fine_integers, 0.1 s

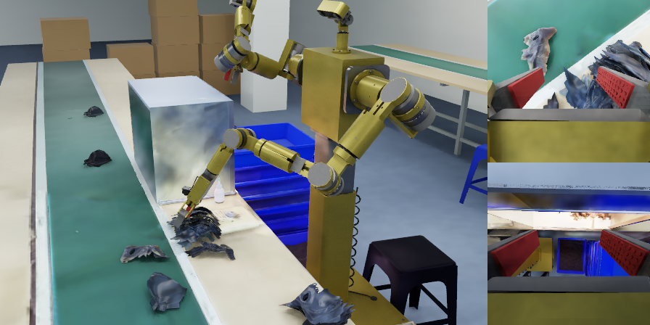R 265 -497 412, 32 2 -95, 3 -100 -1, 83. L 644 119 86, 44 -26 -86, -58 -81 -5, 78. Camera 990 1676 870, -32 -88 -34, -94 34 0
26453,-49698,41155,-30891,-434,-5022,8300,64425,11872,8573,27756,-9075,7907,7770

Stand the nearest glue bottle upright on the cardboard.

26452,-49698,41155,-30880,-442,-5046,8300,59045,8292,9489,26718,-9951,8362,7834
